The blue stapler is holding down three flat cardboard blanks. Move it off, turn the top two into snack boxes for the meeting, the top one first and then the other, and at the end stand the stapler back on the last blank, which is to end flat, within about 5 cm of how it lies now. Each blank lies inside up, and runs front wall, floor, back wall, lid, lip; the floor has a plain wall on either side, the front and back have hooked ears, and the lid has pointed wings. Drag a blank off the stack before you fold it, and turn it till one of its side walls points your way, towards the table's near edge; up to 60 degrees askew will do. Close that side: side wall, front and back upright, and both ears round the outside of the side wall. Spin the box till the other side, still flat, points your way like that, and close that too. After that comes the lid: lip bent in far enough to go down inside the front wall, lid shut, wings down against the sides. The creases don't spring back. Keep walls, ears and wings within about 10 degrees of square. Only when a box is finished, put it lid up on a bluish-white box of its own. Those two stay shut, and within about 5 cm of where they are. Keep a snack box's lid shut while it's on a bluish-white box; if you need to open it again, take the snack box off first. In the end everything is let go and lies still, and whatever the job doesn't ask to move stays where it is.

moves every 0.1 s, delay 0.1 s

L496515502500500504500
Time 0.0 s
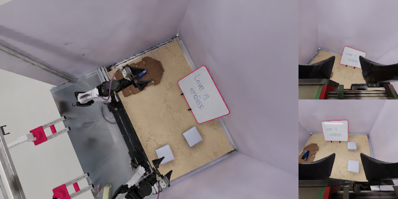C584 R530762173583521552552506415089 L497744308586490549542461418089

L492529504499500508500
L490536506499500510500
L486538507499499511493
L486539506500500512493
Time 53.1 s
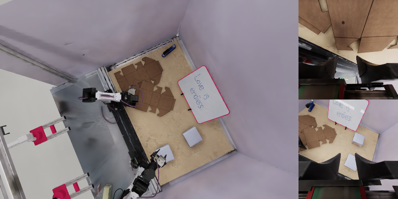C584 R524789186563540567576486437050 L457868266508599491597490478067

R508512520491496489500 L519490523502503504494
R505515523490494489500 L527489529503503503495
R503517526489492490495 L533489532503505501494
R503516524490493490495 L533490533503506500494
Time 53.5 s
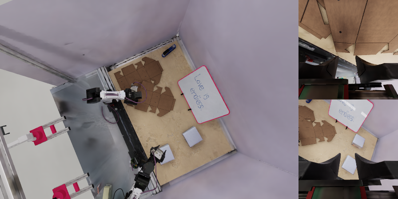C584 R524795193560542568580473446050 L463866272503600493598496480061

R502515524491492490500 L535491535503506501500
R502509517494495492500 L525493526502506501500
R501510518494494492500 L524493527503506501494
R500512521493493491500 L525492528503506500494
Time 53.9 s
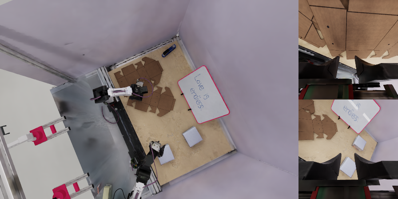C584 R524801199557545569582464456046 L473865281502600495598497478055

R498517525492491491500 L531492534503505501500
R496523530489489489495 L529493533503504501494
R495525532489488488495 L524494529502504502494
R495520528491490489500 L515495521501504502495
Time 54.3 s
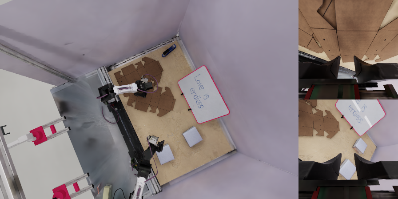C584 R522808206553548570583455468043 L482864289502600498597498476047

R493519528492489488500 L508503514501504501490
R491519529492489487500 L501513508500503501491
R491515525494490488500 L499515506500503501493
R489518527494489487500 L498513505
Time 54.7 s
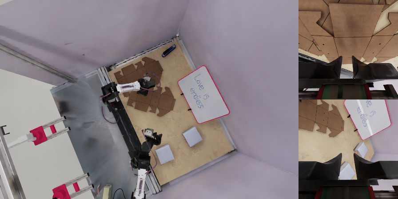C584 R519816214548551571583446483041 L485864292501600499597499474036

R488519527494489486500 L499508505
R488515524495490487500 L500504505
R486516525494489486500 L499502505
R485516526494488485500 L498502504
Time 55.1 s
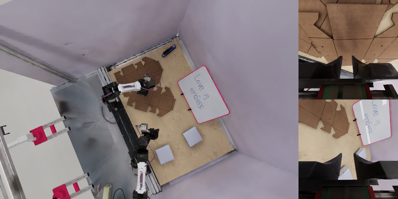C584 R514824222543553573578438499041 L485867292500600499596499473035

R487513522495490487500 L497502504
R485517523494489486500 L497502504
R483517524495489485500 L498502502
R485514521496490487500 L498501501
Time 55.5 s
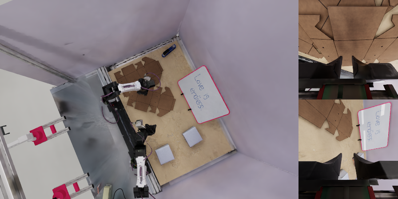C584 R508831229539554575569429515041 L485867293500600499596500473035

R483518522495489486500
R483517523495489485500
R484514521496490487500
R482519522495489487500
